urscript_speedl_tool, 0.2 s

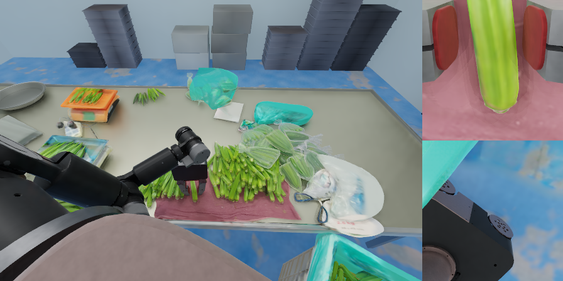R 559 796 -238, 0 100 0, 13 0 -99, 106. L -93 850 420, -1 100 1, 100 1 3, 46. Base. Head 30 48. Camera 862, -1 74 67, 100 1 0

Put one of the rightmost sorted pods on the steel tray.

speedl(in_tool([0.000, 0.000, 0.000, 0.00, 0.00, 0.00]), a=5) # right
rq_move(0) # right
speedl(in_tool([-0.005, -0.005, 0.005, 0.02, -0.02, -0.01]), a=5) # left
rq_move(187) # left
set_base([0.000, 0.000, 0.00])
set_head([0.00, 0.00])
